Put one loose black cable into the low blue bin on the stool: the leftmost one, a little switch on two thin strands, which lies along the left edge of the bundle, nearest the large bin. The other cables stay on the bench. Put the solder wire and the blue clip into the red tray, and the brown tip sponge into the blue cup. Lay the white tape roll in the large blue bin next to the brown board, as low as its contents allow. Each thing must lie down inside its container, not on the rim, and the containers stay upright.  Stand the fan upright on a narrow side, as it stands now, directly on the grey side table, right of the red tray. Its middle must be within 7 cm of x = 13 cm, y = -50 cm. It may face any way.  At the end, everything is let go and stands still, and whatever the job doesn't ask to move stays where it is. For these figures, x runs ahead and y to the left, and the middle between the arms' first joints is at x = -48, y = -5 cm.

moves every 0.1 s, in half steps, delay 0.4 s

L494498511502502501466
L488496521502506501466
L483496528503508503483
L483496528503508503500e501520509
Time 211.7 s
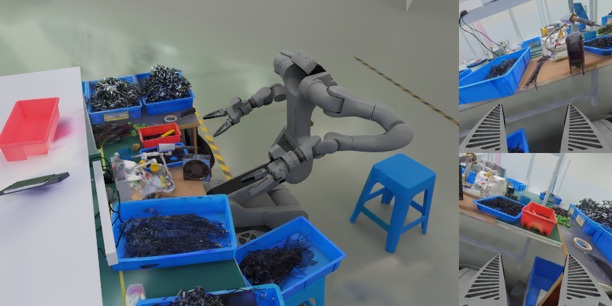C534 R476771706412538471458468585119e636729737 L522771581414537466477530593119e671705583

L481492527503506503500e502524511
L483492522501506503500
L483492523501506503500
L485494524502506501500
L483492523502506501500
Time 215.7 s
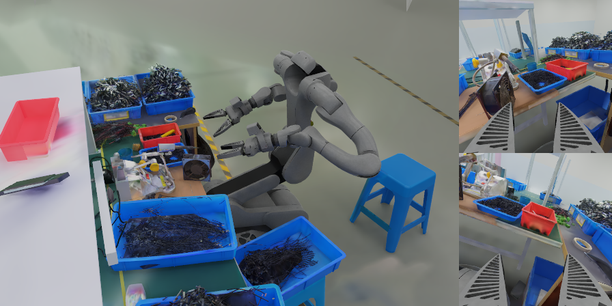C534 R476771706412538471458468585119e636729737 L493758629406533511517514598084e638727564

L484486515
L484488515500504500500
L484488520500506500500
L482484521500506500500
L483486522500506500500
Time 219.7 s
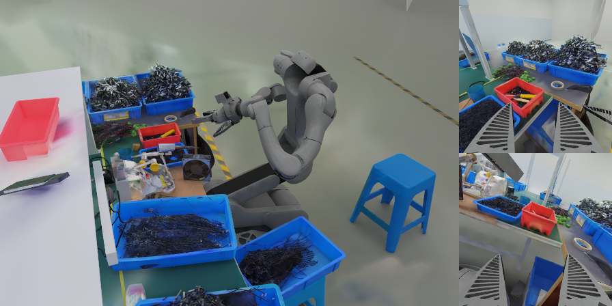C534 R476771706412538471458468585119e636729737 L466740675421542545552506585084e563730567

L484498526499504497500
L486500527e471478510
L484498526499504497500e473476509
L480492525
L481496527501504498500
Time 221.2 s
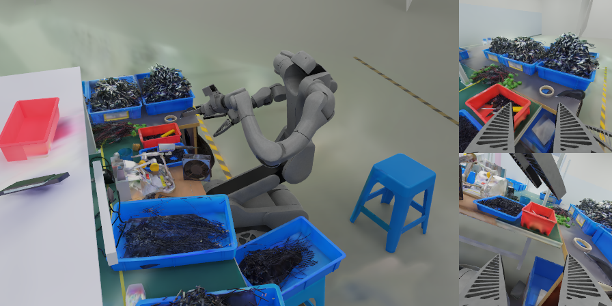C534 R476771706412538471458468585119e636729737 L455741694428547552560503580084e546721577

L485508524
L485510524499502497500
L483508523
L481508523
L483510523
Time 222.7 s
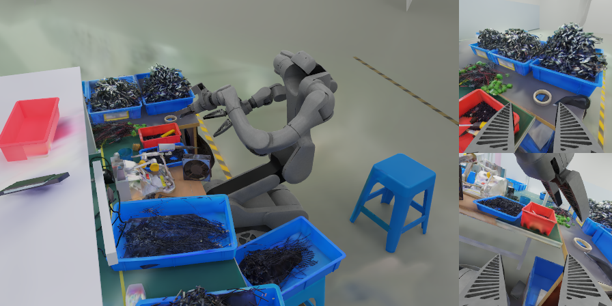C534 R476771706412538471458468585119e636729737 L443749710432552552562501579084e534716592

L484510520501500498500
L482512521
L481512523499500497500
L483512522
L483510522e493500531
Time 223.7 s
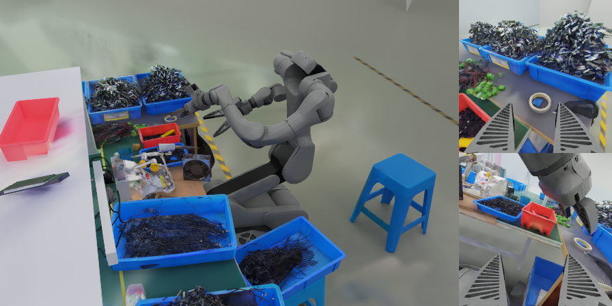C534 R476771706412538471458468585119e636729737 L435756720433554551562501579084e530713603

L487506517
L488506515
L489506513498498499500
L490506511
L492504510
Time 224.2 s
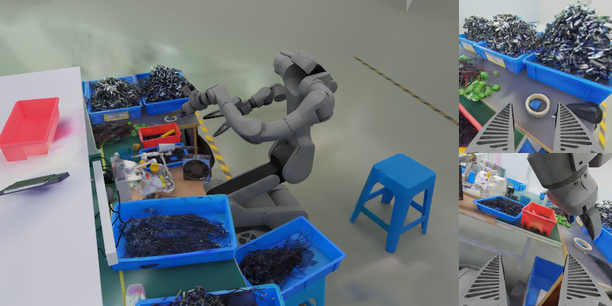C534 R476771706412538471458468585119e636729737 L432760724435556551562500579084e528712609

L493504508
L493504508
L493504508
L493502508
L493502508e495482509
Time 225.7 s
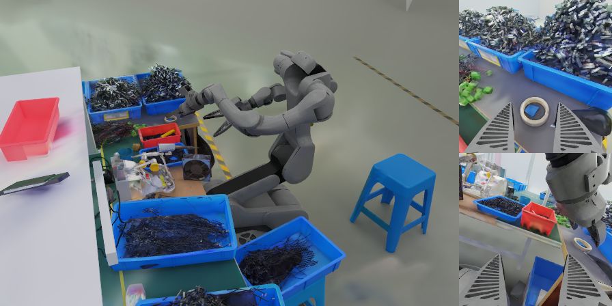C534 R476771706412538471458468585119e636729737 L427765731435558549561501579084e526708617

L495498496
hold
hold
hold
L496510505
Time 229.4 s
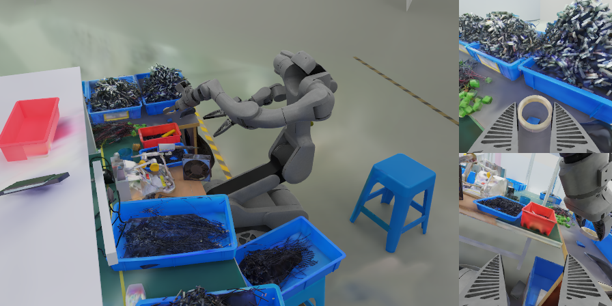C534 R476771706412538471458468585119e636729737 L423761733435558549561501579068e525699622

L509492480499500497500
L510492472
L509492469497498497500
L509492471
L510490472496500499500
L510490472496500499500
L509490471497498497500
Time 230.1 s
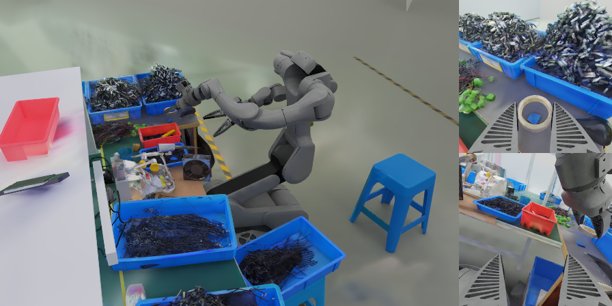C534 R476771706412538471458468585119e636729737 L425759730436559549561500579068e525699619

L510490474
L510490472496500499500
L510492472
L509492471497498497500
L509490471
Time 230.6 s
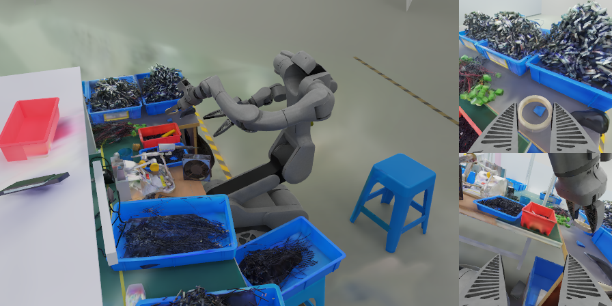C534 R476771706412538471458468585119e636729737 L427756724437561547560501580068e525699614

L510490472
L510490472497500497500
L510494472e502490482
L508490473
L507490470496498499500
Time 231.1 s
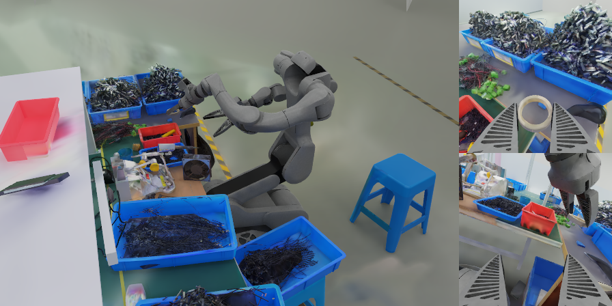C534 R476771706412538471458468585119e636729737 L430753718437563546560501580068e525698609

L509490471
L510490472497500497500
L511490470
L509488471496498499500
L509490471
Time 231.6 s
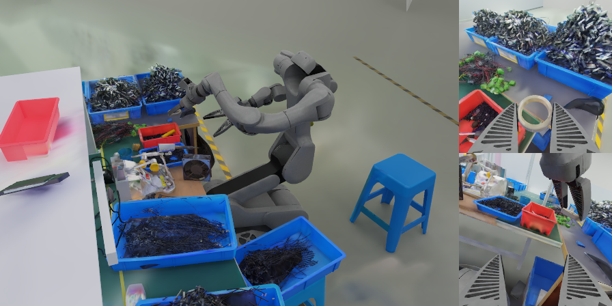C534 R476771706412538471458468585119e636729737 L433750711439566544559501581068e526697604

L510490474499498497500e504476478
L509492471e505470476
L501484468498498499500
L503486469
L509488471496498499500
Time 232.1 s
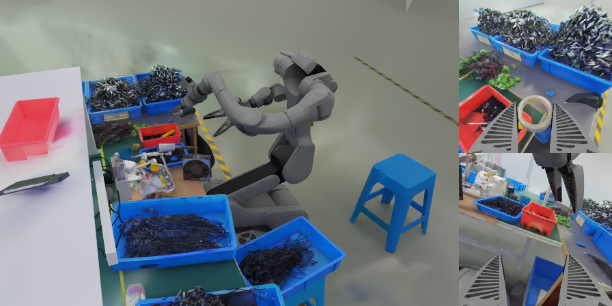C534 R476771706412538471458468585119e636729737 L436748705440568543559501581068e527695600

L509490471e507468481
L508488473496500499500e508462479
L503482469496498499500
L506484472
L509488471499498497500
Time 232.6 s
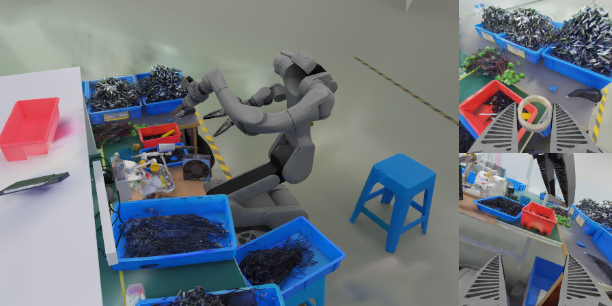C534 R476771706412538471458468585119e636729737 L439745699441570541558501581068e528690595

L509490471e512464479
L509490471496500499500e514454480
L503480469
L504482472498498499500
L509490471
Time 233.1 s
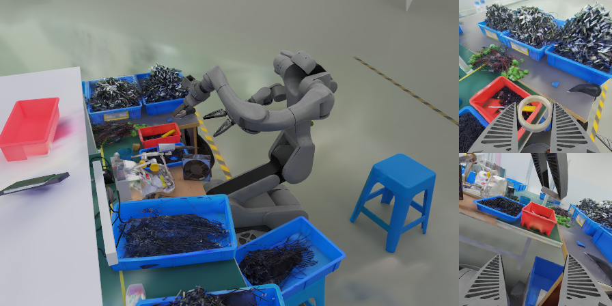C534 R476771706412538471458468585119e636729737 L441743693443572539558502581068e530684590

L509488471497498497500e514462484
L510488472e516456487
L502480471
L504484472498498499500
L509490471e515470488
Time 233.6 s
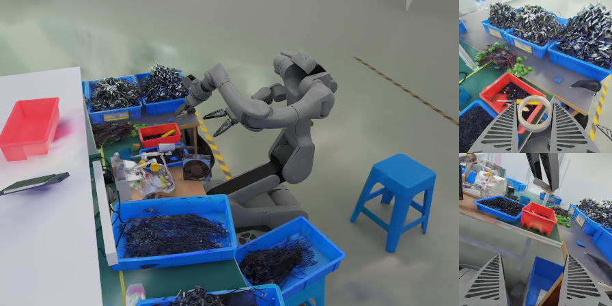C534 R476771706412538471458468585119e636729737 L444740686444574538558502582068e533678586

L509490469497498497500e517466487
L505486470
L504486472498496499500
L511492470
L510492472497498497500e519470490
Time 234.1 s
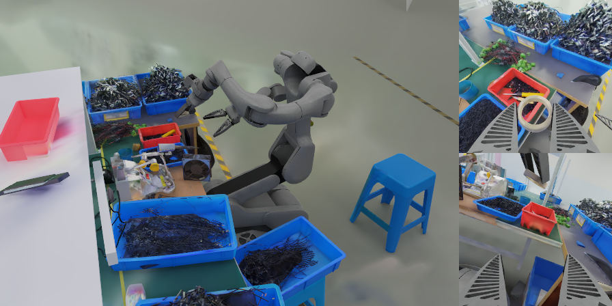C534 R476771706412538471458468585119e636729737 L447737680445576536557503582068e537670582

L509494471e521466491
L503484469498496499500
L505486470
L505492470498496499500
L507494469
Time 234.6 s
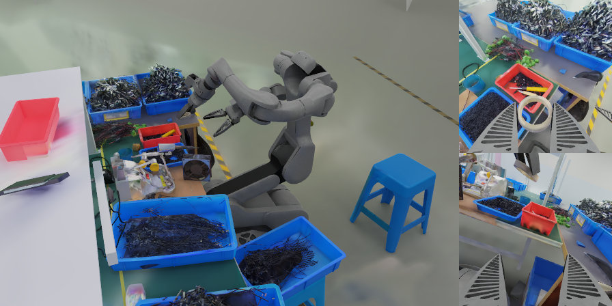C534 R476771706412538471458468585119e636729737 L449735673446577534556503583068e540665579

L509494469499496497500e521474491
L509494469e522470491
L504484472498496499500
L504488472
L505494470498496499500
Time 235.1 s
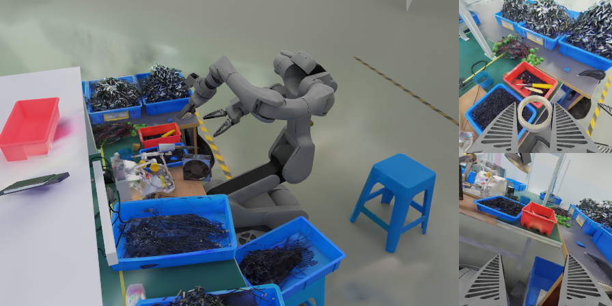C534 R476771706412538471458468585119e636729737 L451732666446578531554503584068e544661576

L508496467499494497500
L508496467499494497500
L508496467
L508498467497496497500e522478493
L509498469e523472496
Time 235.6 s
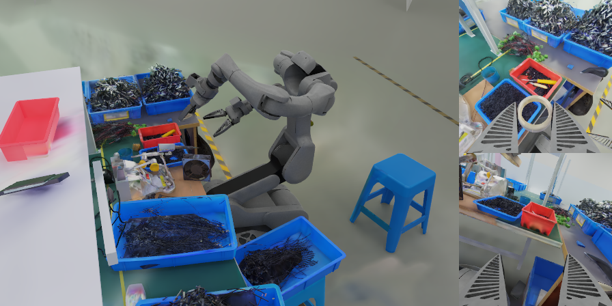C534 R476771706412538471458468585119e636729737 L453730660447579529552503586068e549656574

L504488472498496499500
L502488471500494500500
L505494468500494500500
L506498466498494499500
L506500466499494497500
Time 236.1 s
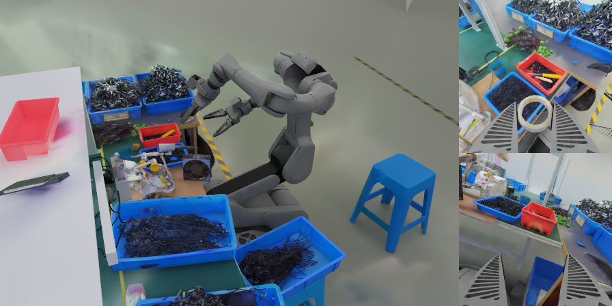C534 R476771706412538471458468585119e636729737 L456729652448581526549504587068e553653572

L507500469499494497500
L506500466498494499500e524482494
L508498467498494499500e523480496
L502488471500494500500
L502494471500494500500
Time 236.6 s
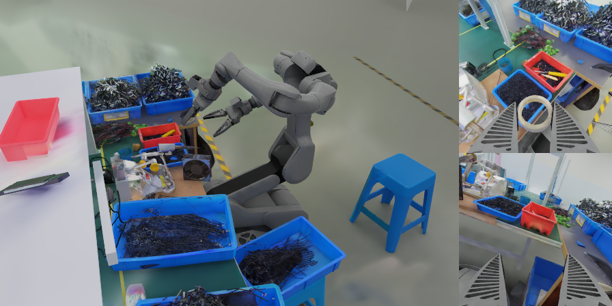C534 R476771706412538471458468585119e636729737 L457727646447582523545504589068e557651569

L504500467500492500500
L506502466499492497500
L504500467501492498500e520486497
L504498467500494500500e522484498
L501490468499494502500
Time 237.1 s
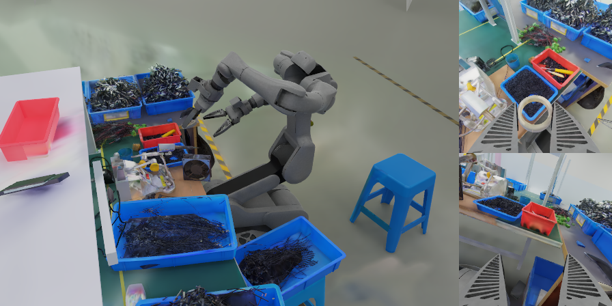C534 R476771706412538471458468585119e636729737 L459727638447582520541504591068e562648568

L500494466499492502500
L503498469500492500500
L505500470501492498500
L503500469501492498500
L504502467498492499500
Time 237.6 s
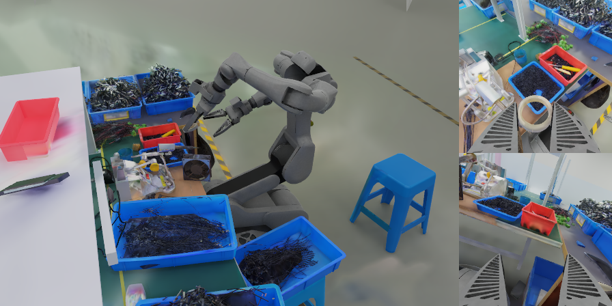C534 R476771706412538471458468585119e636729737 L461726631447583517536504593068e566646566

L504502465498492499500e520488499
L505502468500492500500e520486499
L500494470502492501500
L501496468500492500500
L503500469500492500500
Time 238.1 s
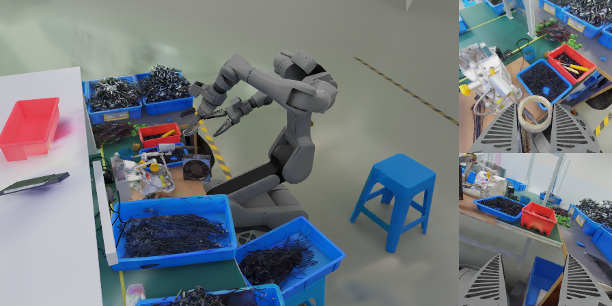C534 R476771706412538471458468585119e636729737 L462727623447584513531505595068e569646564

L504502467500492500500
L503504469501492498500
L504502467500490500500e516488502
L504502465500490500500e518486502
L500492470499492502500
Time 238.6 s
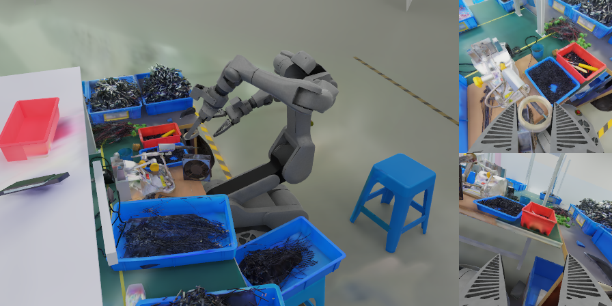C534 R476771706412538471458468585119e636729737 L463726616446584510525505597068e573645564

L500496470500492500500
L503500469500492500500
L503502469500492500500
L503504469500492500500
L504504467501492498500e516488504
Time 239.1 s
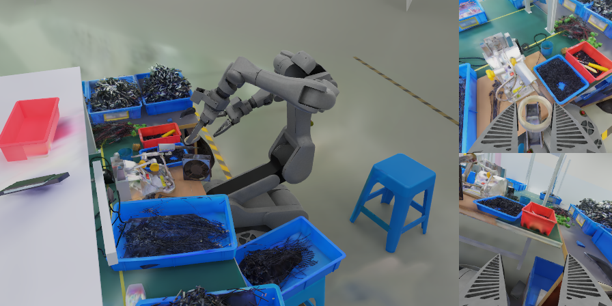C534 R476771706412538471458468585119e636729737 L464727609446584505518505598068e577643563

L504502467501490498500e518486504
L498490470501490503500
L500496470501492503500
L504502467500492500500
L502502465498492499500e511490504
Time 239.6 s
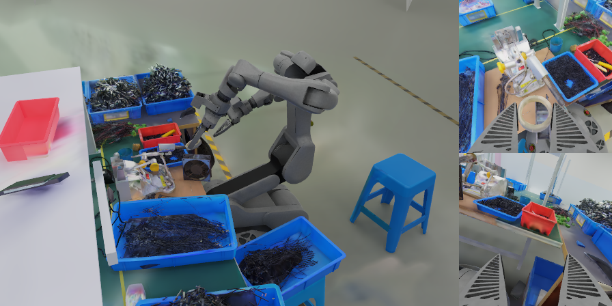C534 R476771706412538471458468585119e636729737 L466728601447585502512505599068e580643562

L504502467500492500500e512486507
L498492470499492502500
L497494467499492502500
L500500466500490500500
L502504465500490500500
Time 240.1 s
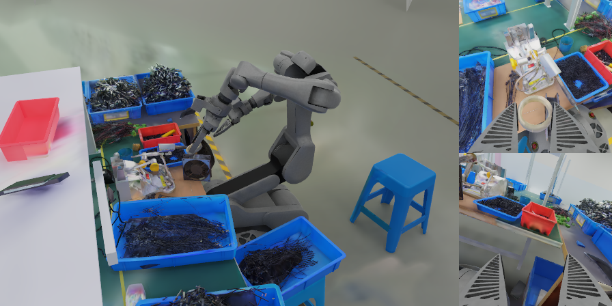C534 R476771706412538471458468585119e636729737 L467729594448585498506505600068e582642562

L502502467500492500500
L502502467502492501500e512492502
L502504465500490500500e513490505
L497492467499492504500
L498498470499492502500
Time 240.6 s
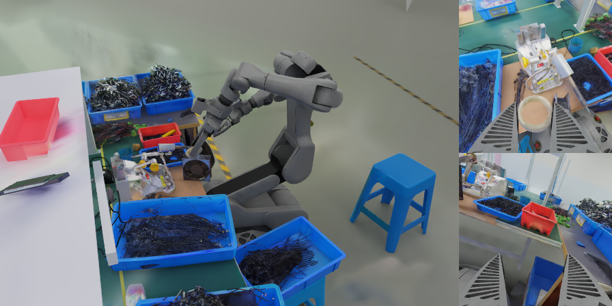C534 R476771706412538471458468585119e636729737 L468728587448585495500506600068e585642562

L502506467499492502500
L502506465499490502500
L502506465499490502500e509492503
L502506467500492500500e508490507
L497494469499494502500
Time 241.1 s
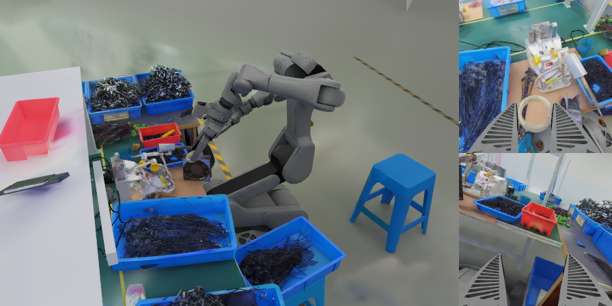C534 R476771706412538471458468585119e636729737 L469729580448585492494506600068e587641562

L498500465499492502500
L504506467499492502500
L502508465499492502500
L500508466499492502500e506496502
L500510466499492502500e505494504
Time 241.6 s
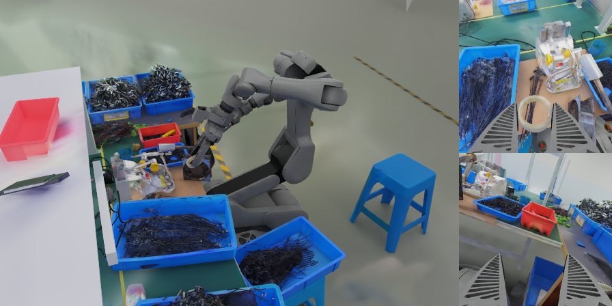C534 R476771706412538471458468585119e636729737 L470730573448585488487506599068e589641561

L497498467499492504500
L499502468499492502500
L501506464499492502500
L499508463499492502500
L501510464499492502500
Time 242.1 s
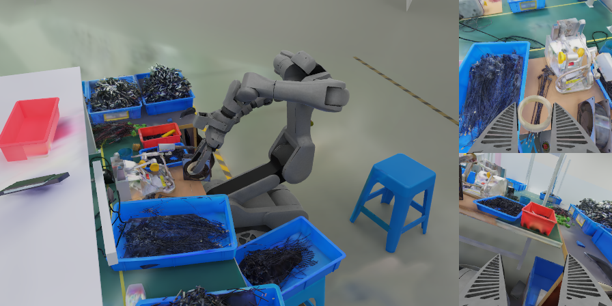C534 R476771706412538471458468585119e636729737 L471732565449585485481506598068e591641561

L500512466499492502500
L502514467499492502500e504500500
L502516465499492502500e504500500
L497506467499492504500
L497508469500492504500
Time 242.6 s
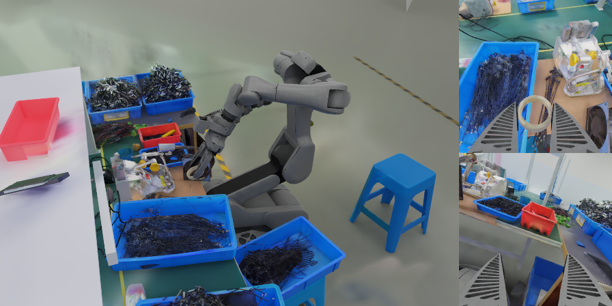C534 R476771706412538471458468585119e636729737 L471733559449584482476506597068e592643560

L500512466501492503500
L502514467499492502500
L501516468499494502500
L500518470499494502500
L502520471501494503500
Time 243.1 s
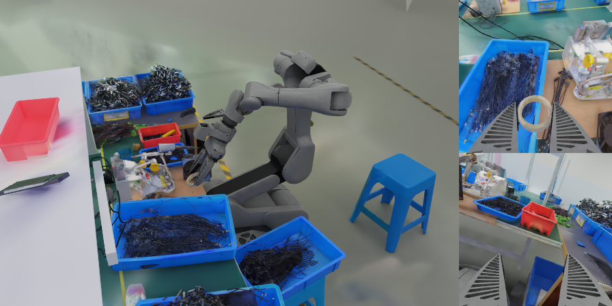C534 R476771706412538471458468585119e636729737 L472737551448583479470506595068e594644559

L501520468500492504500
L500520470500492504500e505504498
L502520471499494502500e502500501
L496508471499494504500
L497512469499494504500
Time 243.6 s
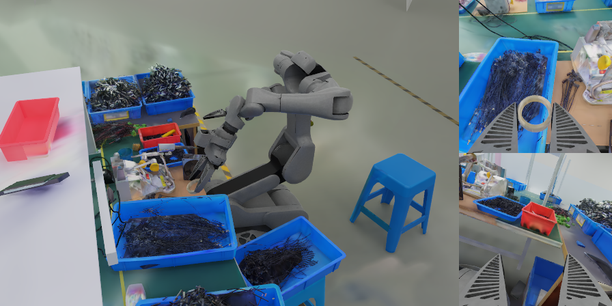C534 R476771706412538471458468585119e636729737 L472740545448582476466506594068e595647557

L500518470500494504500
L500520472500494504500
L500520472500494504500e501506498
L501522473499494502500e498502499
L497510473499494504500
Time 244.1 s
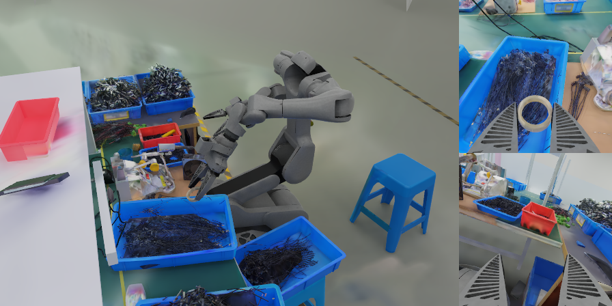C534 R476771706412538471458468585119e636729737 L473744538447581473461505592068e596649556

L496514471499494504500
L500520470500494504500
L502524471500494504500
L502522471500494504500
L501522473499494502500e496504499
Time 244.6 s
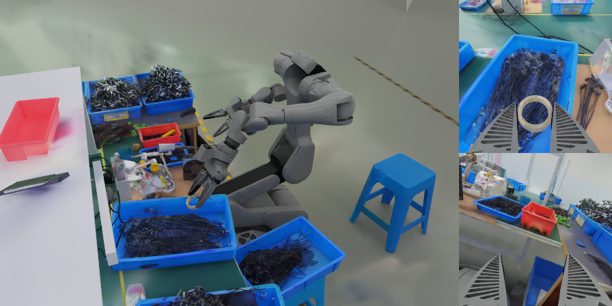C534 R476771706412538471458468585119e636729737 L473748533446579471457504590068e596651555

L501522473499494502500e494502500
L498518471499496504500
L498516471499496504500
L500522472500494504500
L501524473500494504500
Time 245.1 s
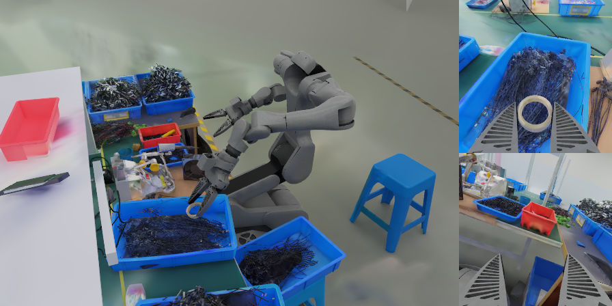C534 R476771706412538471458468585119e636729737 L473753527446578469453503588068e597654553

L502526471500494504500
L501522473499494502500
L503528480
L502532488
L502534490499498502500
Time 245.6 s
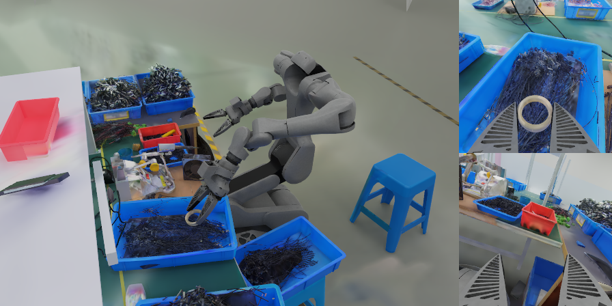C534 R476771706412538471458468585119e636729737 L473757521444576466450501586068e597656553

L502534488
L502536490
L503532492
L503528492
L502524494
